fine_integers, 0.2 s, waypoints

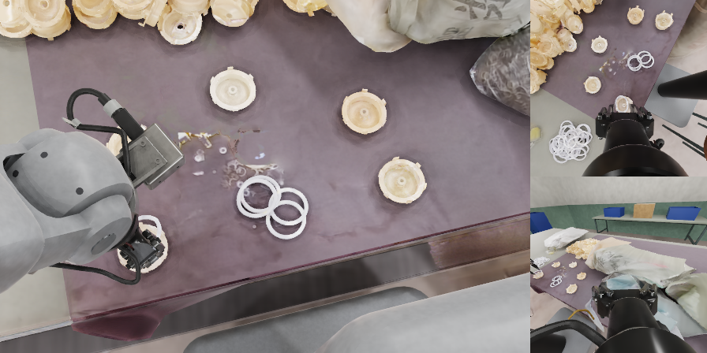R 300 -428 234, 73 34 -59, 41 -91 -2, 88. L 285 233 44, 14 -12 -98, -88 -47 -7, 44. Camera 49 193 844, 32 -14 -94, -25 -97 6
30007,-42769,23386,-25751,-5442,-12984,8780,28473,23299,4368,26516,-16083,2833,4373

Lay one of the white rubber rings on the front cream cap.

30007,-42769,23386,-25751,-5442,-12984,8780,27403,23418,4282,26195,-16320,2617,4364
